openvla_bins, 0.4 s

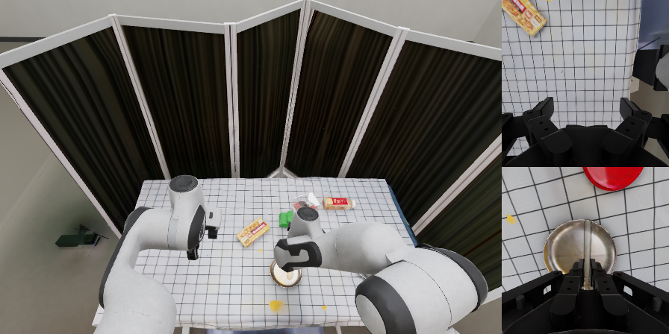R 169 391 1054, -5 73 68, 97 19 -13, 8. L -181 263 868, -5 68 73, -3 73 -68, 85. Camera 1123, 2 -68 -74

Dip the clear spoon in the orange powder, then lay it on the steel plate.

123 139 139 130 128 126 0 128 128 128 128 128 128 255
